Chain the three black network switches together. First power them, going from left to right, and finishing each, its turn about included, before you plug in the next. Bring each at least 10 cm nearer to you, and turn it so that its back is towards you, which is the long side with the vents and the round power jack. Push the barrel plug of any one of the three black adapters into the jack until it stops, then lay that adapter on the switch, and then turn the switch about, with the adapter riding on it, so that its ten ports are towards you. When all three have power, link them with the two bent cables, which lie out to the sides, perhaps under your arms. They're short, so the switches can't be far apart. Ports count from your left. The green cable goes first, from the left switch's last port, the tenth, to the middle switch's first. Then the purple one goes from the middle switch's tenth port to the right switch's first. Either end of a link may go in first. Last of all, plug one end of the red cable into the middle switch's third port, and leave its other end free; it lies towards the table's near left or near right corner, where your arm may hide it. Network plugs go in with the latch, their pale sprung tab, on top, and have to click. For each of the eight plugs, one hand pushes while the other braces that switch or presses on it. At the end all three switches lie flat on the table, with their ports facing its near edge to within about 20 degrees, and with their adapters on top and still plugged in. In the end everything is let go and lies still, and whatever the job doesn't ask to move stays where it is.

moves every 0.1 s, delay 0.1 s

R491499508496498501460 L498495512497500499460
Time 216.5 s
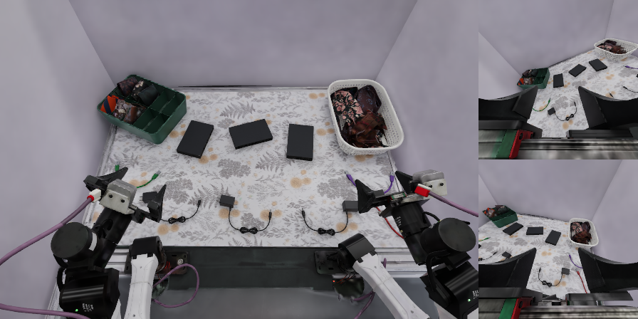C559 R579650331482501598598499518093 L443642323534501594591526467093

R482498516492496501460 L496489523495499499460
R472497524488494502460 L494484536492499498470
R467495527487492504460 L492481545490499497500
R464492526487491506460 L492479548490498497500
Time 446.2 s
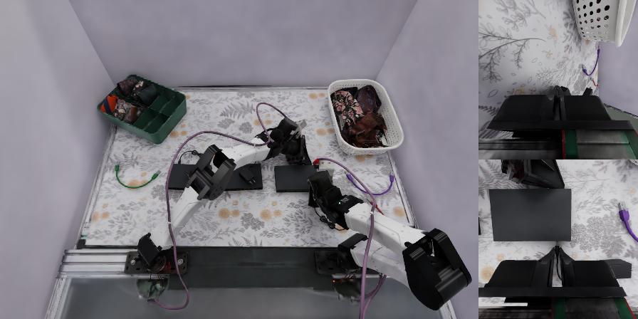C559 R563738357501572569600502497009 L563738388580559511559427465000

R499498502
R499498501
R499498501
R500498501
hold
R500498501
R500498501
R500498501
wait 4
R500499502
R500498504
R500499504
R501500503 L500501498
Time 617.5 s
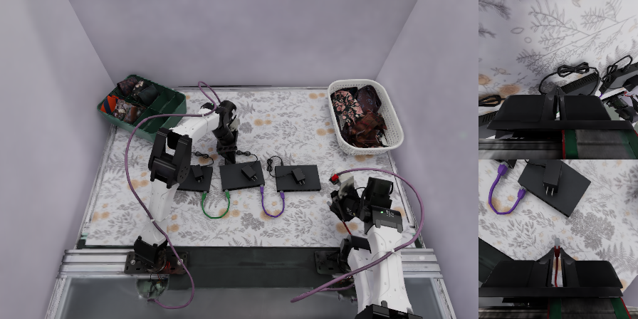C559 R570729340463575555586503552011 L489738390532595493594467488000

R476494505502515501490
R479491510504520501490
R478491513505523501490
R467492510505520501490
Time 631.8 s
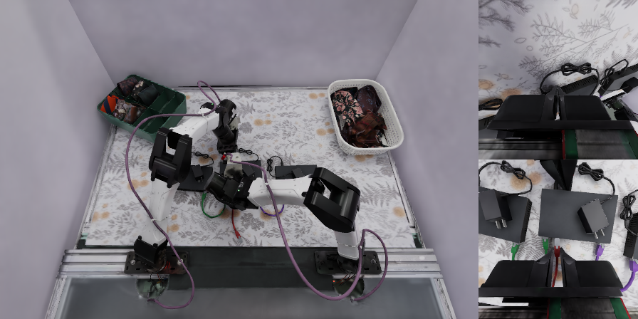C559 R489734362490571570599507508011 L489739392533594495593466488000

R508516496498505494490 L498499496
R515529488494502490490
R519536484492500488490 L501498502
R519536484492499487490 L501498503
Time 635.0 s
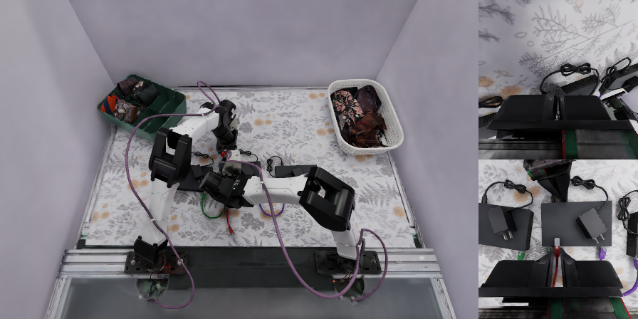C559 R489734364494568573600508500011 L489739391532594493594467489000

R505497480496499495490
R506497477495498494490
R502495480495498497490
R501498486495498498490
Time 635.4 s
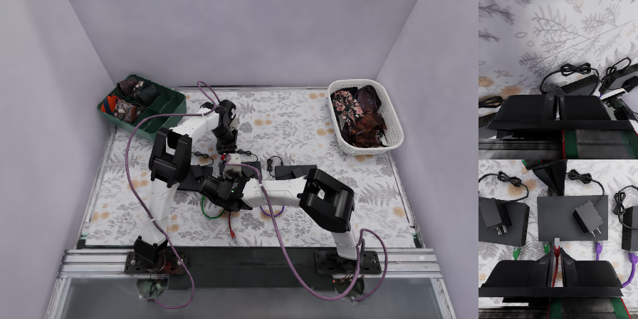C559 R491735360499569572600502500011 L489739391532594493594467489000

R499501490496498500490
R495500497498499503490
R491500500500499505490
R490501502500500505490
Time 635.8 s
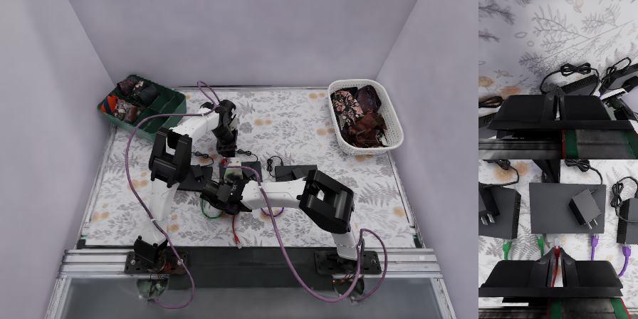C559 R494737357502573569600497501011 L489739391532594493594467489000

R489502505501500505490
R487501506501499506490
R486498506502499507490
R485494506502499507490
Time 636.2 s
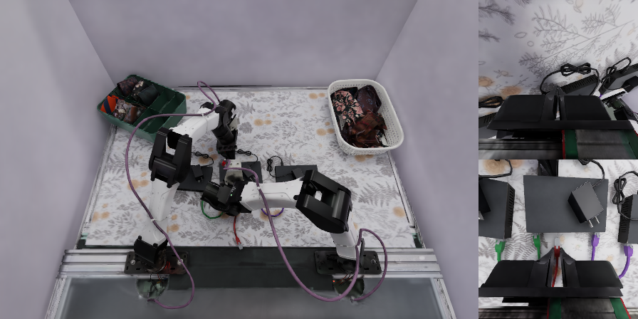C559 R495740356503573568600495501011 L489739391532594493594467489000

R484492505502499507490
R485492505502499507490
R485492505502499507490
R485492506502499507490
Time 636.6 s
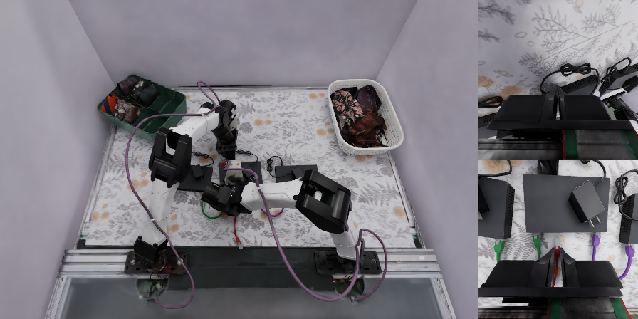C559 R494740357502573568600496501011 L489739391532594493594467489000

R487492505502499506490
R489493504501499505490
R492494502501499504490
R494495502
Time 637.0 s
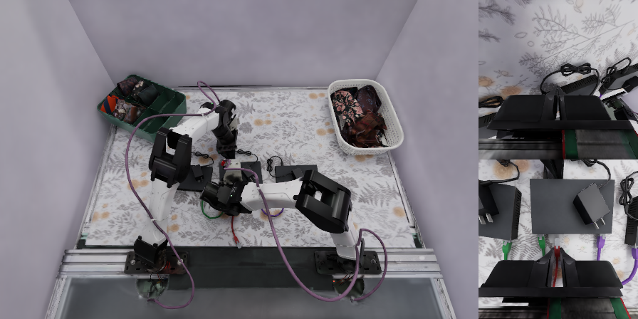C559 R492739357499573569600501501011 L489739391532594493594467489000

R497495501
R499496501
R500496501
R500496501
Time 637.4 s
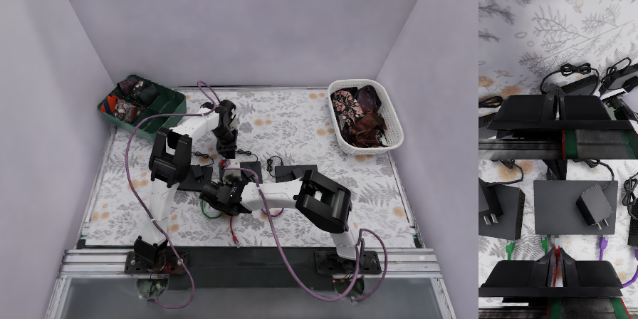C559 R491739357498572569600501502011 L489739391532594493594467489000

R500496501
R500496501
R500496501
R500496501
R500496501
R500497501
R500497501
R500497500
R500497500
R500497500
R500497500
hold
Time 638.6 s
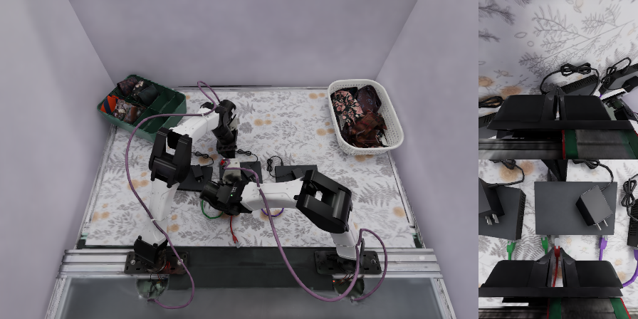C559 R491738358497572569600502502011 L489739391532594493594467489000

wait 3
R500501502
R500500503
R500500505
R500501505
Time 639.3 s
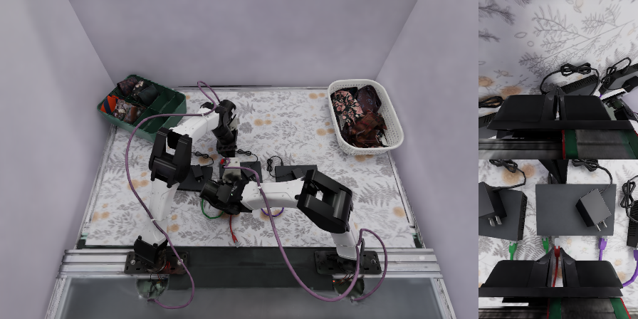C559 R490738358497572569600503501011 L489739391532594493594467489000

R500502505
R500502505
R500503503
R501504502
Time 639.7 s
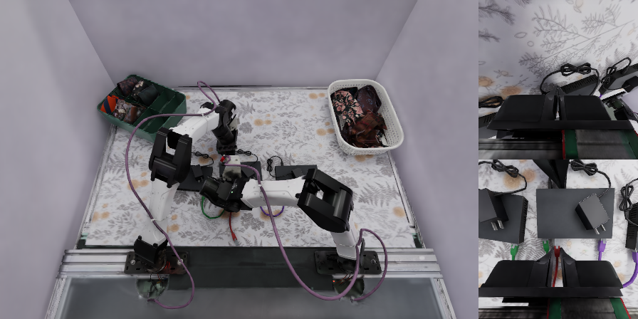C559 R490737359497572569600503502011 L489739391532594493594467489000

R501504502
R501504502
R500504502
R500504502
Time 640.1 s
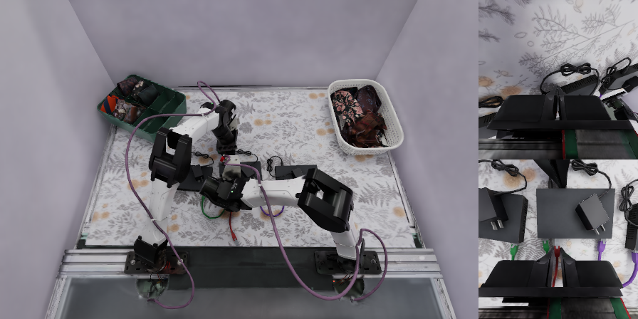C559 R490737359497572569600502502011 L489739391532594493594467489000

R500503502
R500503502
R500503502
R500503502
R500503501
R500504501
R500504501
R500503501
hold
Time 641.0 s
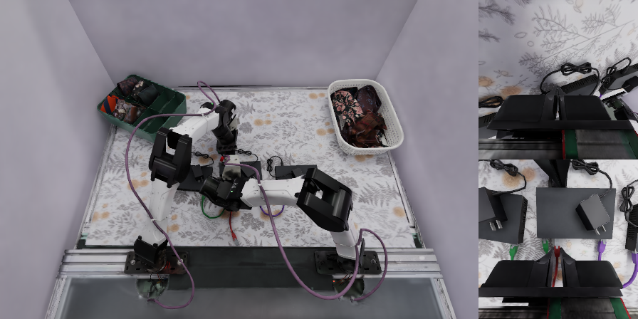C559 R490738360497573569600502502011 L489739391532594493594467489000

hold
R500499498
R500499498
R500499498
R500499498
R500499498
hold
R500497508503502501490 L501500500
R500495516505503502490 L502500500
R499492522507504503490 L502500495498501501500
R497490527509505505490 L502500491496501501500
